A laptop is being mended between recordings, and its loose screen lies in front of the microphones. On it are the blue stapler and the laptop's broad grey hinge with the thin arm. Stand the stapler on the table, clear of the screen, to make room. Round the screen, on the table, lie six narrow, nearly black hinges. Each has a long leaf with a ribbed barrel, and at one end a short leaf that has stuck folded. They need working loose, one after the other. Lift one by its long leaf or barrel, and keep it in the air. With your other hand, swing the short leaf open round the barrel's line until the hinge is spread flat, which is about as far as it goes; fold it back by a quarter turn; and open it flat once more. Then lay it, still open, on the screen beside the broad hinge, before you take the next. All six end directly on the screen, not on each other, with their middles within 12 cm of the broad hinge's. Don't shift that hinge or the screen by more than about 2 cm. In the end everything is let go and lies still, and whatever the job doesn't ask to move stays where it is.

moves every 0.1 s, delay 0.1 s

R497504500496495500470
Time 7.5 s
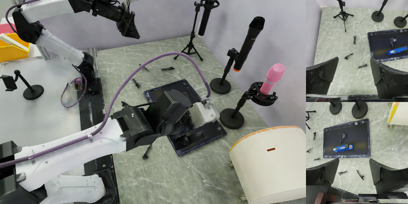C552 R525631331565559548535532412086 L481616443585549520526494404086

R494508500491490500470
R492513505482478500478
R491516511475467500500
R494514524471454498500
R497510534471445497500
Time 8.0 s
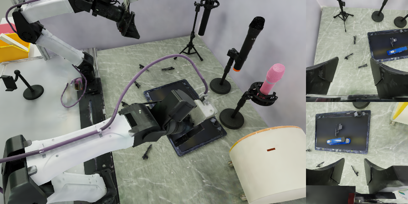C552 R523637332554570547549520415056 L481616443585549520526494404086

R498511542473439496500
R497514544474436496500
R493519546478434497500
R490522546481432498500
R487526548486433499500
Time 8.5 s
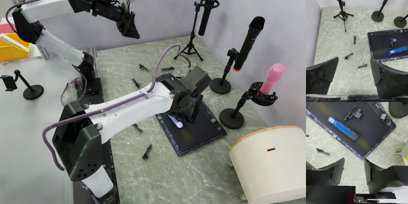C552 R524644348519586548594499465056 L481616443585549520526494404086

R484529549489433501500
R482530547493441502500
R482529546496449504500
R484522535499464504500
R487514526500475503500
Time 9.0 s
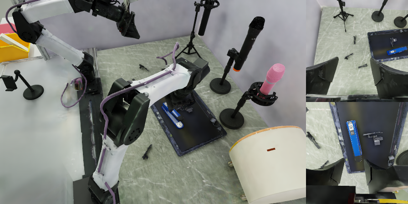C552 R522660369484592536593501538056 L481616443585549520526494404086

R489504514501485503500
R491497508502491502500
R492494505502494502500
R492495503501495503500
R492495503501496503500
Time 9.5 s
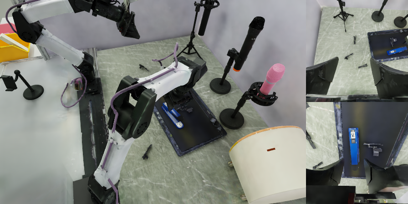C552 R522662372481592534588501547056 L481616443585549520526494404086

R491495503501496503500
R492497503501497503500
R494499502
R497500501
hold
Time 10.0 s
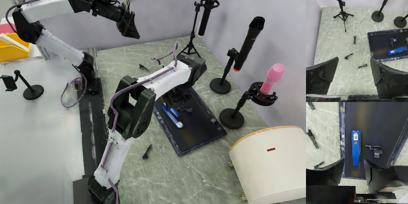C552 R520661372477591535587503550056 L481616443585549520526494404086

hold
hold
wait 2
R503502504501500498492
R506504507502499497492
R508511510503499496494
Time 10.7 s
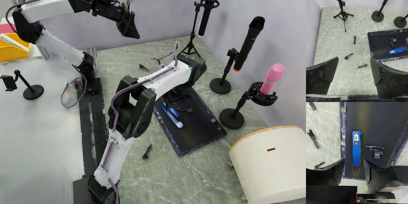C552 R519661372476591535586503550052 L481616443585549520526494404086

R510518513504499496500
R509526512503499496500
R505533508
R500536501499499500500
R497535497498500501500
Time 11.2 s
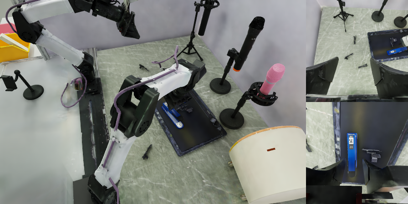C552 R521669375478591536586501551049 L481616443585549520526494404086

R497526496
R497519496499500500500
R499512498
R500507500
R500506499
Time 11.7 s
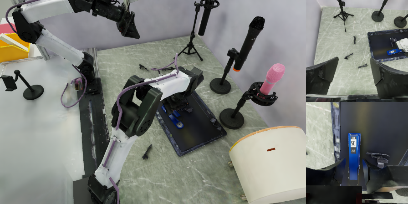C552 R520674374476591534586503551049 L481616443585549520526494404086

R499506499
R499506498
R499506498
R499505498499500500475
R500502500500500499475
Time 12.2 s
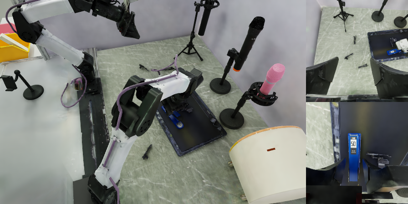C552 R520676373476591534586504551046 L481616443585549520526494404086

R501500501500500499482
hold
hold
hold
R501500500500500499476
R501500500500500499476
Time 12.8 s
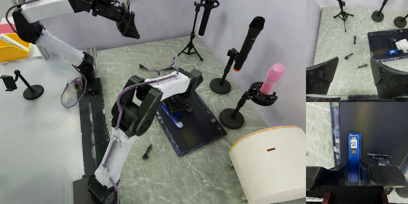C552 R520676373476591534586503551025 L481616443585549520526494404086

R501500500500500499476
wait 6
R497497495498500502490
R492495490495500504490
R494483490495501504490
R495471490495503504490
R509459489498509501490
R524449490502516497490
R538453473504527496490
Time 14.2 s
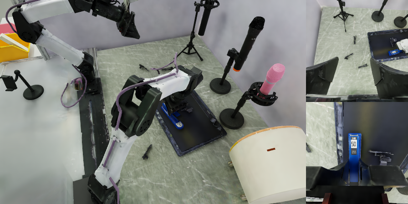C552 R520672372477592531587505549025 L481616443585549520526494404086

R547456454504536496490
R551459432504544496490
R550464422504548496490
R540471420504549496490
R534476423505548496490
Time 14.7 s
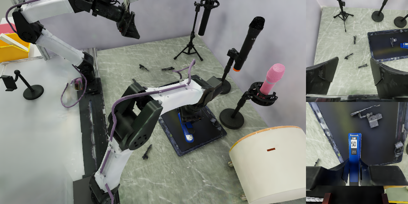C552 R535666348496593536600503503025 L481616443585549520526494404086

R526480424505548496490
R523480425506548495490
R518482427506545494490
R514483431506543493490
R512488446506534492490
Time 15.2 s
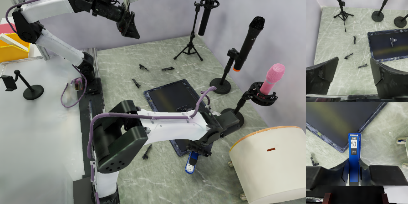C552 R539667317516593532586502449025 L481616443585549520526494404086

R511492458506526491490
R513499477505516491490
R515504488505510492490
R514508496504506493490
R512511497503505495490
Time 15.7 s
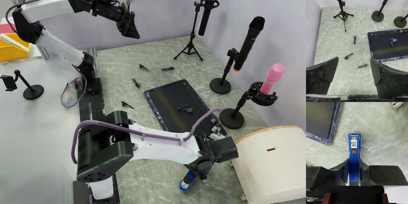C552 R537673307524592529575501434025 L481616443585549520526494404086

R508511496503505497490
R505510496502504499490
R506505496502504500490
R508500496502504499490
R509498497502504499490
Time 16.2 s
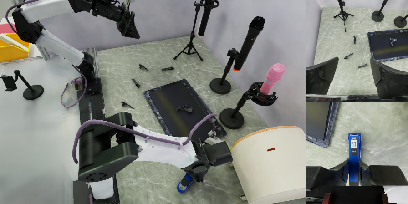C552 R536678307525592530575501434025 L481616443585549520526494404086

R508497496502504499490
R507497496502504500490
R507497496502504500490
R507497496502504500535
R507497497502504499535
R506497498502503499532
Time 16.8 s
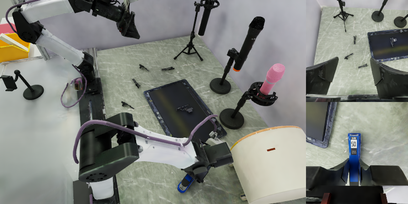C552 R537678306526592530573501432041 L481616443585549520526494404086

R504497501
R503497502
R502497503
R501498502
R499499502
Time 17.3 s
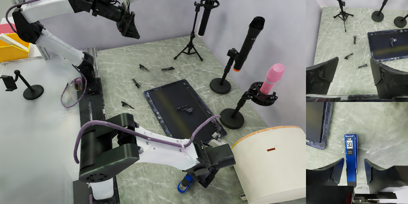C552 R539678306528591530572501430059 L481616443585549520526494404086

R498500501
R498501501
R498501500
R498501500
R498501500
R498501500
R498501499
R498501499
R498501500
hold
R498501500
R498501499
R490499498499499505500 L498506497499501503460
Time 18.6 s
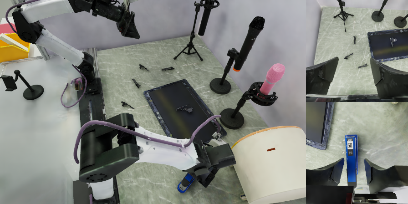C552 R539677306528591531572502430059 L481616443585549520526494404086

R481498497498499509500 L497511494499502507460
R483483497498499509500 L499525482497508516470
R490467498499500506500 L502536471496512524500
R506453500500502498500 L505545453496520533500
R516447501500505491500 L506547441497524538500
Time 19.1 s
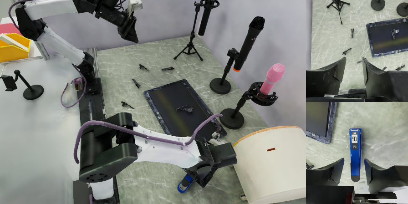C552 R535674306520593529572507430059 L482625438577563513520495402044

R509448501501512487500 L499549433499526541500
R502451502502519484500 L490549432502527542500
R484455503503518483500 L479547434505526542500
R470462507504515483500 L472546437508526542500
R473475507503509487500 L468546439510525539500
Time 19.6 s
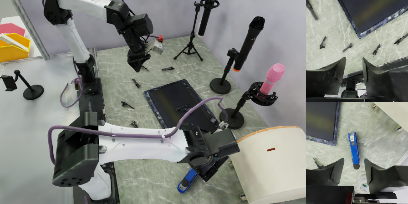C552 R534656307539587529561499421059 L483649409527596494481499402044

R485484504502506491500 L467545442512524536500
R499493500500504494500 L472543452511520527500
R503501499499503497500 L478541460509517521500
R503501499498502497500 L482531479507510514500
R504499499499502496500 L487522491505505509500
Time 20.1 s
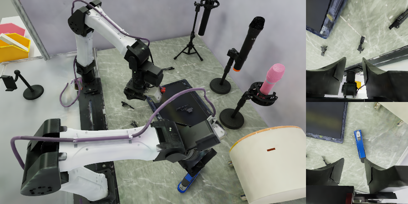C552 R529652308545584530558498418059 L474670389491599505455500411044

R504499499498501496500 L491511499503502505500
R504499500499501496500 L493505502502501504500
R503499500499501496500 L491504504503501504500
R503497500499501497500 L490503504503501505500
R502496500 L490503504503501505500
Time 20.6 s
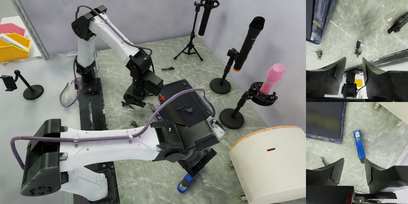C552 R530653308546584528557497418059 L473672388490599505454500411044

R502496500 L491502504503501504500
R501497500 L491502504503501504500
R501498500 L491502504503501504500
L491501504503501504500
L493501503502500503500
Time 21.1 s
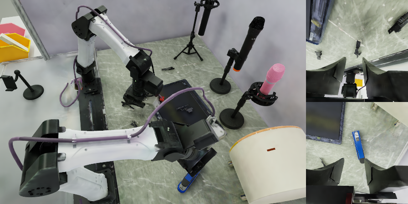C552 R530652308548584527556495418059 L473673388489599506453500412044

L495500503
L496499503
L498499502
hold
hold
